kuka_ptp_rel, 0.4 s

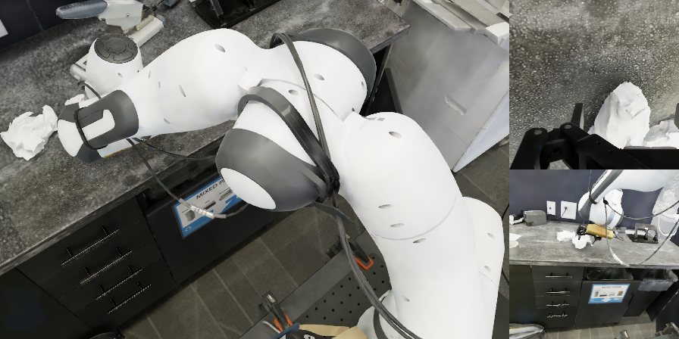R joints 29 34 -12 -105 27 158 -2, 698 231 87, 31 20 -93, -1 98 21, 88. Camera 6 334 942, 42 -32 -85, -61 -79 0

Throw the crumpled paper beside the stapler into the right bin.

PTP_REL {A1 -0.20, A2 4.54, A3 0.35, A4 3.82, A5 0.62, A6 0.59, A7 0.09}
GRIP(87.6)
